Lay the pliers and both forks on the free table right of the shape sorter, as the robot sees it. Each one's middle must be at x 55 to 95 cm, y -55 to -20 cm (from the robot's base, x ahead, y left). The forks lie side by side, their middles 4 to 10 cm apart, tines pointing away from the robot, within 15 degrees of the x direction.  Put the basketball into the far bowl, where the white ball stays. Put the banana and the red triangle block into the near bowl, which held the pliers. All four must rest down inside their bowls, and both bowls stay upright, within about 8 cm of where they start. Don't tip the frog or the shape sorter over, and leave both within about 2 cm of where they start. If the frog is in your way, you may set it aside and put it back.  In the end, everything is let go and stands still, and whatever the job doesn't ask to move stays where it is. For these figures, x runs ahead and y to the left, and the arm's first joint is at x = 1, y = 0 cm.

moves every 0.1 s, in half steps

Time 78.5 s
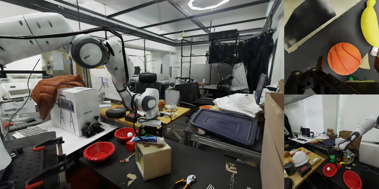C511 R512619440495599490404498528087e450482378

R513542506503496496500
R513534510503496494500
R513524510503496494500
R513516510503496494500
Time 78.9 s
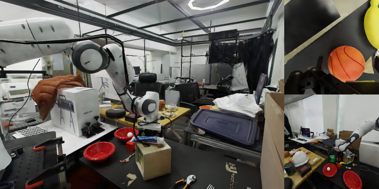C511 R512623440495599490404498529087e450486378

R513510510503494494500
R513508510503494494500
R511508509503494494500
R509508507501496496500
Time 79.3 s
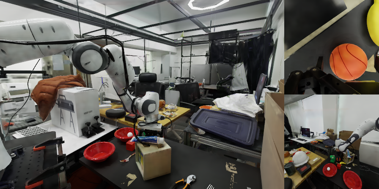C511 R513624441496600491404499528087e450487378

R504506503502496498460
R504504501500498498460
R502502500500500498460
R502500500500500500460
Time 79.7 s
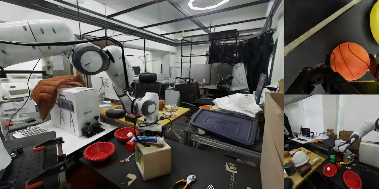C511 R514625442498600492404500527060e450487379

R500498500500500500460
R500498500500500500460
R498498498500500500460
R498500498500500500460
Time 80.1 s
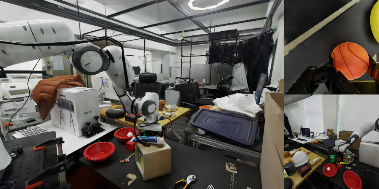C511 R514625442498600492404500527055e450487379

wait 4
R498486498
R498474498
R498454498
R496434497
R493412495
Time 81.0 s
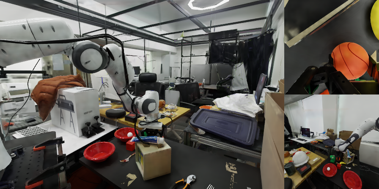C511 R515621443499600493404501527055e450485379

R489398491
R484418488
R480442484497502506490
R474466483497504508490
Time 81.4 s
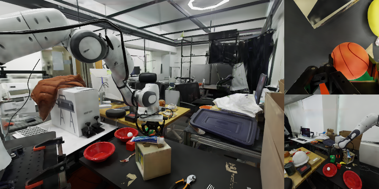C511 R517612443501600493403503526055e449477378

R474482483497504508490
R474486485497504508490
R478484489499504506490
R483482492499504506490
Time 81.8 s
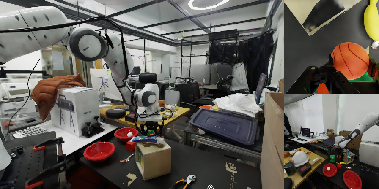C511 R515611442499600492403501526055e450476378

R489484495
R494488497
R496496501
hold
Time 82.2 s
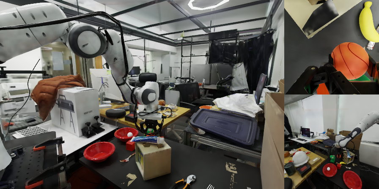C511 R514609441498600492404500527055e450473377

R498506502
R502506502
R504504503
R504504503
R504504503
R504504503
R504504503
R504504503
R504504503
R504504503
R504504503
R504504503
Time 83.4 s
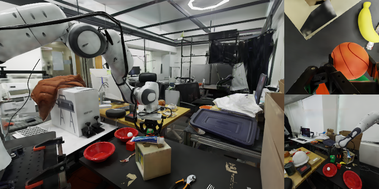C511 R513609441497600492404500527055e450473377

R504504503
R502504502
hold
hold
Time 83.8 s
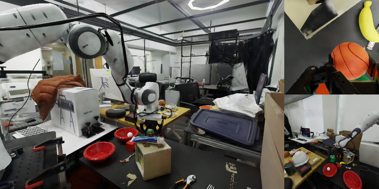C511 R514610441497600492404500527055e450474377

hold
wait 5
R472494502500506498490
R442488505502512498490
R434486504502514498490
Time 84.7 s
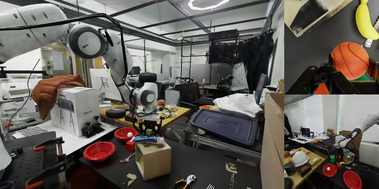C511 R511610444498600493405500530055e449473378

R418476502500516498490
R409464501500520498490
R401458500499524496490
R422462492500518498490
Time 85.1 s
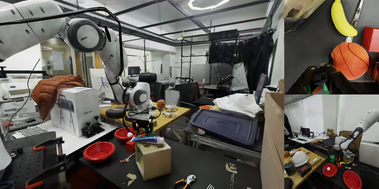C511 R501610448498600495407500537055e447468379

R423464500498520498490
R423466510500522498490
R418468522499526496490
R433472514499520496490
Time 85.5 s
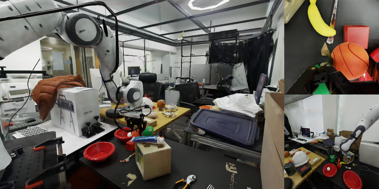C511 R490607453498600497412500548055e442463383

R435474524499520496490
R440474532500524498490
R437476542502526498490
R451478528500520498490
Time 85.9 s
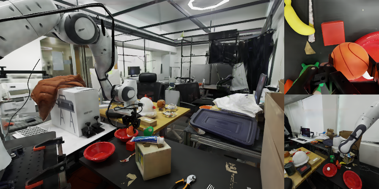C511 R481605461498600498418500557055e438461387

R450484535500520498490
R451488541502522498490
R448492553501524496490
R463492541499518496490
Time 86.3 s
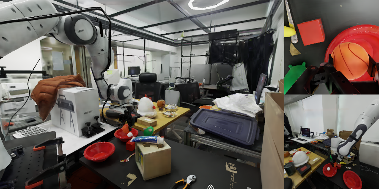C511 R473605469499600499424500565055e434461391

R465512543500518498490
R469528542500516498490
R475540537500516498490
R483552526500512500490
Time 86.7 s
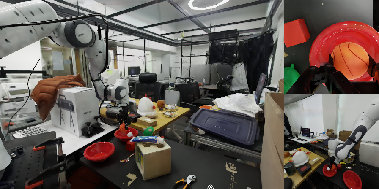C511 R467607475500600500428500570055e430464396

R492554517500508500490
R499552510
R505538505
R506532503
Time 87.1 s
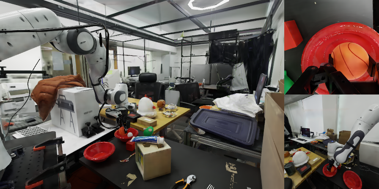C511 R466614477499600500430500571055e430470398

R504524503
R504522501
R502522502
R502522502
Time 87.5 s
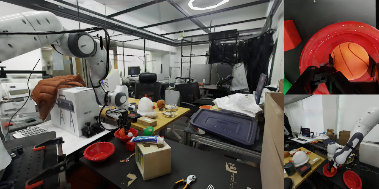C511 R467616477499600500430500571055e430472398

R500524500
R500520500
R502516500
R502510500
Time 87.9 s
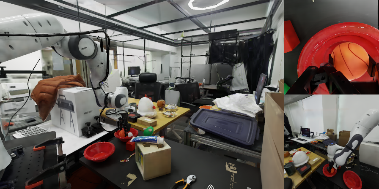C511 R467619477499600500430500571055e430474399

R502504500500502498516
R502502500500502498516
R500502500500502498516
R500502500500500498511
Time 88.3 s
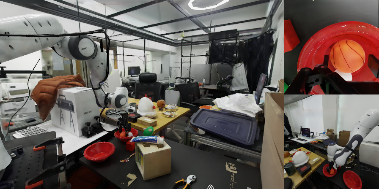C511 R467619477500600500430500571070e430475399

hold
hold
hold
hold
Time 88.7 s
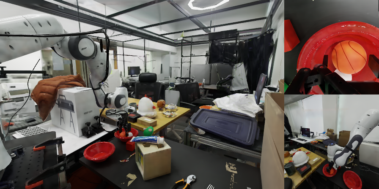C511 R467619477500600500430500571071e430475399

hold
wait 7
R500472498500500500484
R501444496500500500484
R512428480500510502487
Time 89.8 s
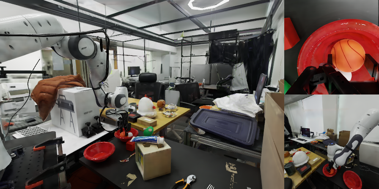C511 R468618478501600501430500572057e430474399

R521418461499520504500
R523430445497534506500
R522446437495544509500
R516460435495550509500
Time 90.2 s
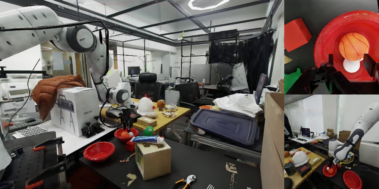C511 R474610474501600502443499582055e431467396

R510470438493552511500
R507474443493552511500
R507476447493552511500
R508476449493554511500
